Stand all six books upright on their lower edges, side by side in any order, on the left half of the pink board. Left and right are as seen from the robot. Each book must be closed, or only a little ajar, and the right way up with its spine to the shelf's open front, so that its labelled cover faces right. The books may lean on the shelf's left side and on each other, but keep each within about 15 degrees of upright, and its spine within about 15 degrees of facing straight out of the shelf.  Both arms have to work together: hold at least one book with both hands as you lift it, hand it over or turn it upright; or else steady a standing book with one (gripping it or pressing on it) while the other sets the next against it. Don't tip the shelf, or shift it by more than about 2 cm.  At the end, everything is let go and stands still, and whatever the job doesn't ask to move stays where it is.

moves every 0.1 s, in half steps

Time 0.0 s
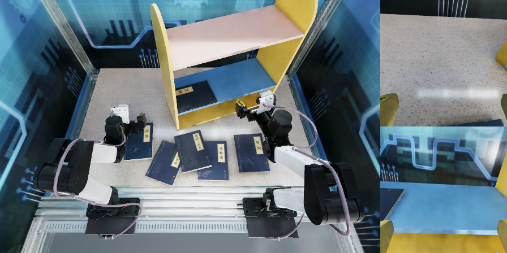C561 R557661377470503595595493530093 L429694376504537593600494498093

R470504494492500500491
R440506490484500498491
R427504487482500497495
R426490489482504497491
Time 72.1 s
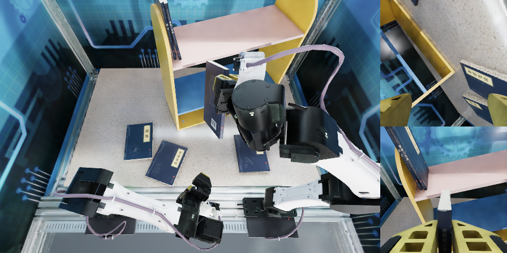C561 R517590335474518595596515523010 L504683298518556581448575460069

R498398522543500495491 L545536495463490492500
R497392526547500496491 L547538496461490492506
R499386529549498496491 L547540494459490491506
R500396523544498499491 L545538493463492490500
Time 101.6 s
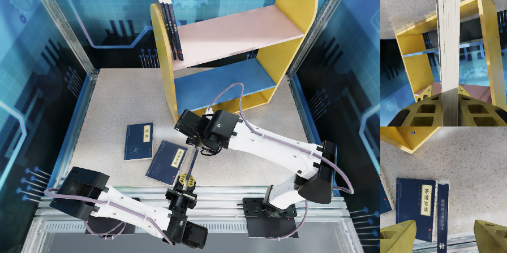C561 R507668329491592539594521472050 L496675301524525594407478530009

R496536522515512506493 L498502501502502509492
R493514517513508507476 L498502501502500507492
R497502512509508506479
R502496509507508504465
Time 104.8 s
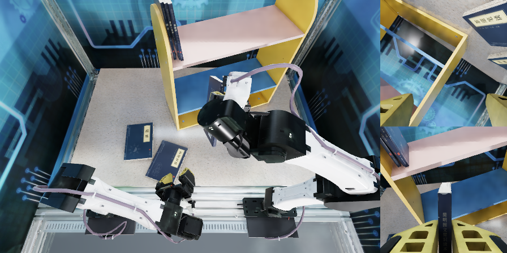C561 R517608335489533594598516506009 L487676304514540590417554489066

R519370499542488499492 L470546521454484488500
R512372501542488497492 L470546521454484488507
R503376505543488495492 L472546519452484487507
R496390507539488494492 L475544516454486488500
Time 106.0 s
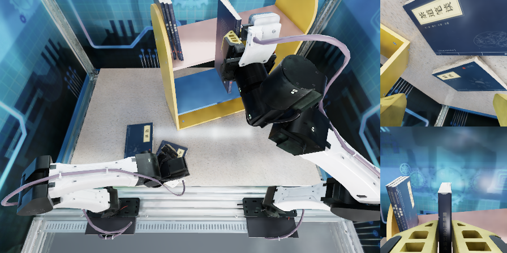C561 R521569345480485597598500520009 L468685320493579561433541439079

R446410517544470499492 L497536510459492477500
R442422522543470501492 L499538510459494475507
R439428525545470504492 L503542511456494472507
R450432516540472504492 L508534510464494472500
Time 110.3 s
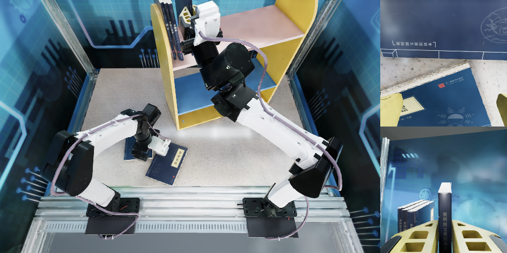C561 R496571372465455582594490534009 L452705338501600503467503406086

R468530502 L502528492491504494500
R476524498 L509522490495506495500
R480524499502502501492 L507532489497504497500
R485522500 L506538485497504497500
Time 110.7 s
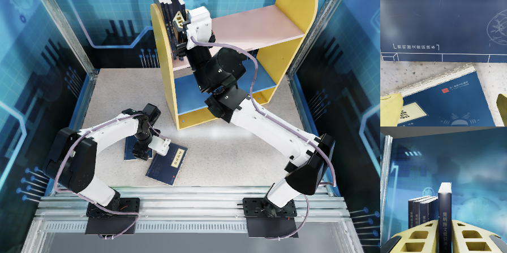C561 R492574372465455582593489534009 L452707339503600502466503406086

R488518499502502499492 L503544482494504498500
R490518499 L501536482494504498500
R490518497 L502530484494502498500
R490520497 L503528482
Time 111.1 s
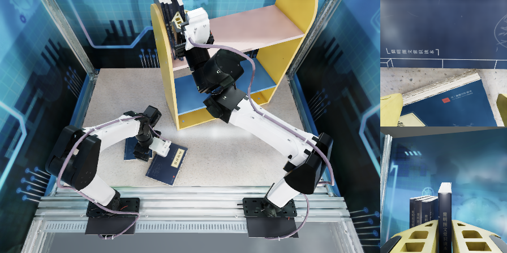C561 R492574372465454582593488533009 L453711339503600502466503406086

R490522497 L501532480494502498500
R488522499 L500536477494502498500
R488524499 L499536479494502498500
R490522499 L501528482494502498500
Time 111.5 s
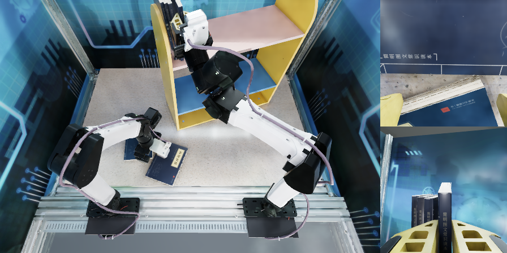C561 R491575372465454582593488534009 L452714339503600502466502406086

R492520498 L501522482494502498500
R492516498 L501516480494502498500
R495514497 L501516480494502498500
R495516497 L500516477494502498500
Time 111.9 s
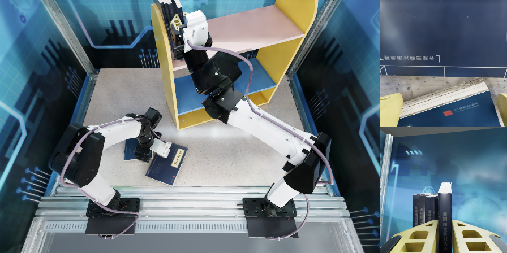C561 R491576372465454582593488534009 L453714339503600502466503406086

R495516497 L500516477494502498500
R494512498 L499512479494502498500
R499504498 L501506490
L503502497
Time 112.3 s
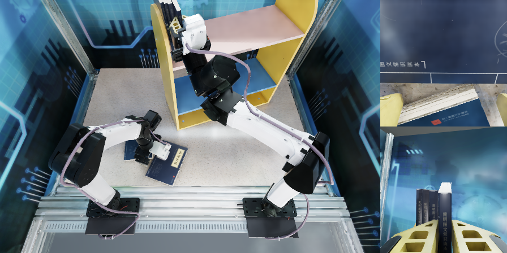C561 R490577372465454582593488534009 L452716337503600499466501406086

hold
hold
hold
hold
R500500500500500500516 L512496493
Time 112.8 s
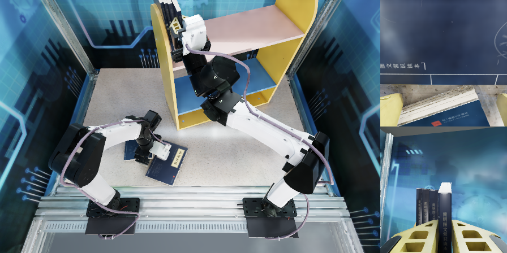C561 R490577372465454582593488533010 L453716337504600499465501406086

R501500498500500500516 L526494488
R502502494500500500531 L540492484500502500500
R500506492499500498519 L545492485500500500500
R507510473497500495526 L551492487500498500500
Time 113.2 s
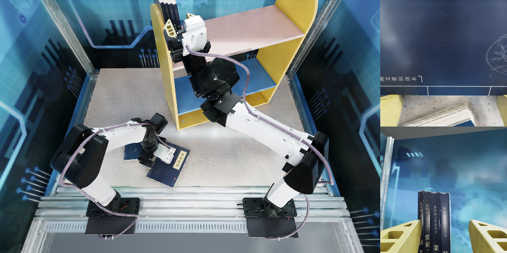C561 R489578371465453581593489534045 L458716333504600499461500408086

R518504455497500497516 L557492488500498500500
R534510433492504500511 L558490493
R551504418489506503500 L557488495502496499500
R550498437490508506500 L542488499
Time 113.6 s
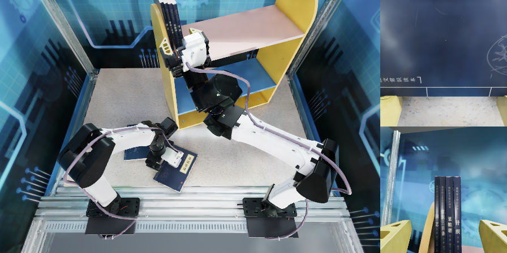C561 R490582363462457582593487536060 L465717330503600499458500409086

R544520458482514506500 L540488498500494500500
R537554477470518502500 L542488499500494500500
R524560488471514499500 L535488499500494500500
R524572496467514500500 L522478502500494500500
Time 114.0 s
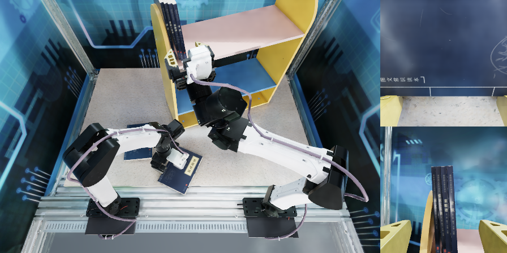C561 R494587356469463588595493531060 L471716329503600499457500410086

R528580503460516502500 L509468505500492500500
R526574503462514502500 L505466505500492500500
R527584501456514501500 L503444495500494500500
R533592500452514502500 L502422484500494500500
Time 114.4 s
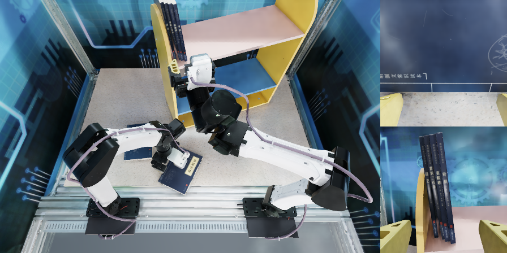C561 R495596356475477594597500526060 L471714329502600498457499410086

R531580500458512501500 L504422485502494499500
R535588499454514500500 L512432470514494493500
R539598500450514501500 L515452452525492490500
R535580499459512499500 L507468456522492494500
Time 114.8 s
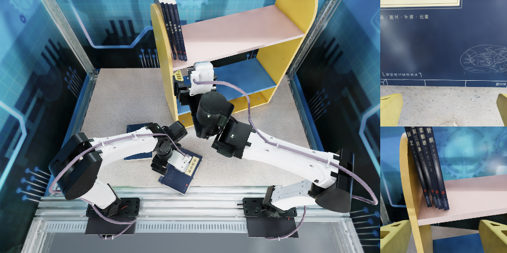C561 R498608356480495598598507521060 L474706321507600502455505411086

R544578497456512501505 L507474465531490492500
R555576496453514504505 L515474475540486488500
R565578497447516506500 L518476465547484486494
R573582497442518507500 L525472459548484482494
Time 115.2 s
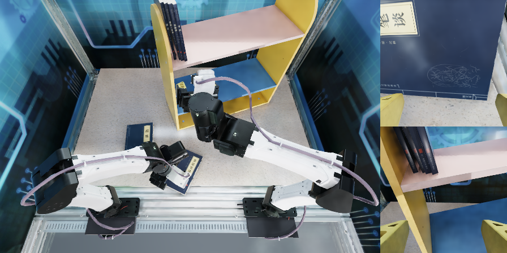C561 R500619356483513598598510516064 L475706311509599512453515413083

R578588496440520507500 L524482463544480481500
R574600493439518504500 L522492462542478482500
R565610488435516501500 L516490486531476483500
R559616487435514501500 L513484512525476484500
